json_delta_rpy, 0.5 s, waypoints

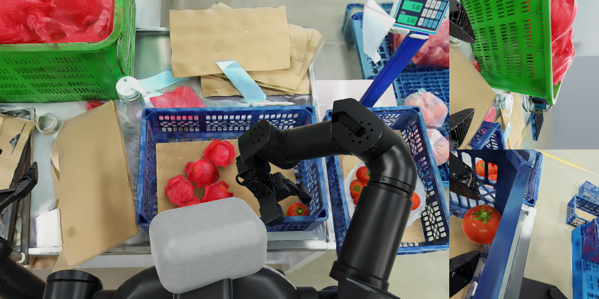R 279 -239 289, -22 -55 -81, -30 83 -48, 75. L 377 455 509, 90 -34 -26, -35 -94 1, 92. Camera 12 -26 1397, 38 -1 -92, -2 -100 1

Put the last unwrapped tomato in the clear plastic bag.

{"right": {"position": {"x": -5.8, "y": -9.5, "z": -12.2}, "rotation": {"roll": -0.4, "pitch": 0.4, "yaw": 0.1}, "grip": 0.74}}
